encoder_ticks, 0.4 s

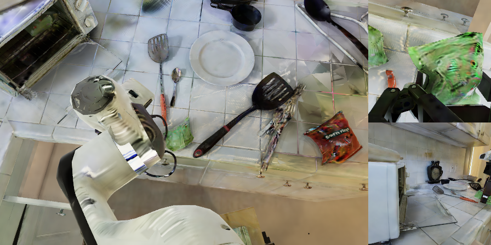R joints 32 -31 -28 -156 -23 135 29, 403 32 59, 15 -1 -99, 10 99 0, 71. Camera 150 -62 755, 33 -8 -94, -23 -97 0
2408,1696,1733,276,1788,3584,2378,71

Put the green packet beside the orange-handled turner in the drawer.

2443,1705,1841,263,1817,3579,2561,31
